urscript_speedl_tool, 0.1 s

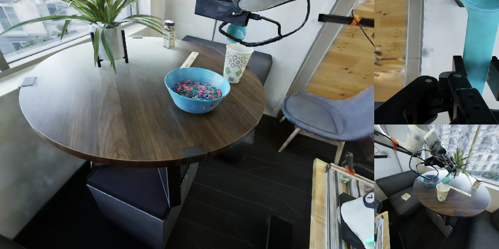R 189 76 632, 55 45 70, -79 2 61, 25. Camera 303, 7 67 74, 99 -10 0

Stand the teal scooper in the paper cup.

speedl(in_tool([-0.001, -0.017, -0.008, 0.01, -0.09, -0.04]), a=5)
rq_move(255)
